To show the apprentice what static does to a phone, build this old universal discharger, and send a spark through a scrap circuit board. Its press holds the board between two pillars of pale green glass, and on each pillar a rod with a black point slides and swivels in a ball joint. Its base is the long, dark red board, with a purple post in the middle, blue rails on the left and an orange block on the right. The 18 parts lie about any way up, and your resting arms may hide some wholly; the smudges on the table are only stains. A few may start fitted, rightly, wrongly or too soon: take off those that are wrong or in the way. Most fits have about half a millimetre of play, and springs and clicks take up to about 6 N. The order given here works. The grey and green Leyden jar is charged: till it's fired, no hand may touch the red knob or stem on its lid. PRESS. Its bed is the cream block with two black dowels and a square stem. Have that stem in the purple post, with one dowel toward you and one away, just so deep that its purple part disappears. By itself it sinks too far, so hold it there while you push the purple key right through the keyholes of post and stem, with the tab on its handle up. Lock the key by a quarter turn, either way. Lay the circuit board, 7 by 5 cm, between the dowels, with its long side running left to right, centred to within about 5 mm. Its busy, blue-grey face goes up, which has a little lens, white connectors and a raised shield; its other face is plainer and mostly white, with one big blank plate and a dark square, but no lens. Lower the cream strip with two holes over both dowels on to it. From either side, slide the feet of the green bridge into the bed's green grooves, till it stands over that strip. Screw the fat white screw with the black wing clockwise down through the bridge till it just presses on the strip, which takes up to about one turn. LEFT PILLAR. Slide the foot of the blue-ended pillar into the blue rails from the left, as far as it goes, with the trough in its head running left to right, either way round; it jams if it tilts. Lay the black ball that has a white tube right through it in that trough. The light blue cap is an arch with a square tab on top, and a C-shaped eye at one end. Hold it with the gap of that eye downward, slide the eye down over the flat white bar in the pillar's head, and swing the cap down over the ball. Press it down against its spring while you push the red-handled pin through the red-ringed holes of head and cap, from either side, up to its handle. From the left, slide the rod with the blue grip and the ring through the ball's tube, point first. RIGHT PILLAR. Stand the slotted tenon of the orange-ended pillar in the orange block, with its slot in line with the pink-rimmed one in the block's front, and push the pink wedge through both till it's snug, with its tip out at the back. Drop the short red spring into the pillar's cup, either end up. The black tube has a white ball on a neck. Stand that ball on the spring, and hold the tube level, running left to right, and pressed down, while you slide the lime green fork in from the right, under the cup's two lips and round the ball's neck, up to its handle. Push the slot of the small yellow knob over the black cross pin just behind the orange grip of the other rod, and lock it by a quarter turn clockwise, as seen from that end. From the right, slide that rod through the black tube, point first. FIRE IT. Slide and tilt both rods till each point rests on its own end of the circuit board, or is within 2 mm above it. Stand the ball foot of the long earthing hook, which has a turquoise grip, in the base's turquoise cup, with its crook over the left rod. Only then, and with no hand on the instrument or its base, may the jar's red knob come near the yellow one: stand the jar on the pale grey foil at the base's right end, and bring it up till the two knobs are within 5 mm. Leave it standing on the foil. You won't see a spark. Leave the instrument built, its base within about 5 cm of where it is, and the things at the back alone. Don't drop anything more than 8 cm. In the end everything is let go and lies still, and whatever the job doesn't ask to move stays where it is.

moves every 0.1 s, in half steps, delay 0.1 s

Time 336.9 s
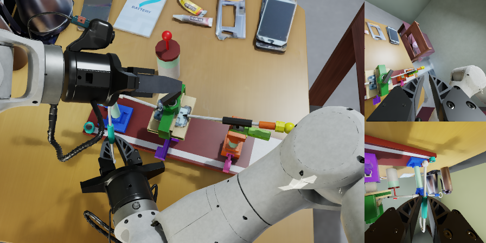C566 R465673321467526591406483471011e548616288 L499629322589543515545424452021e388592253

R447500531513514493490
R449502533506508497490e459540468
R446506543502504498490e471544467
R453508546502506500490
R467506547
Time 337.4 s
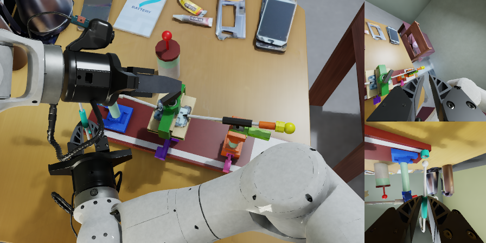C566 R451675331475520595403489477011e537627280 L499629322589543515545424452021e388592253

R482508544
R492508543e497522486
R496504524e503524486
R506510519
R512514523
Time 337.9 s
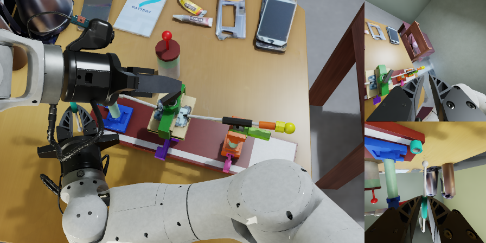C566 R446676339475520595403489477011e533631276 L499629322589543515545424452021e388592253

R512514523
R510512517
R509508513e511518491
R507508511e511522489
R511514509
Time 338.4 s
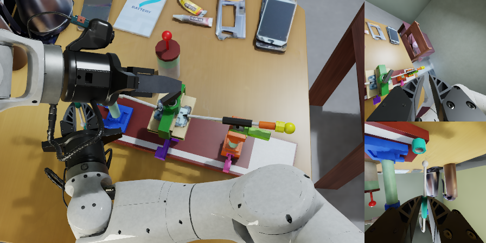C566 R446678342475519595403489477011e533633275 L499629322589543515545424452021e388592253

R509514509
R507512507
R505508507
R502504502
Re505510494
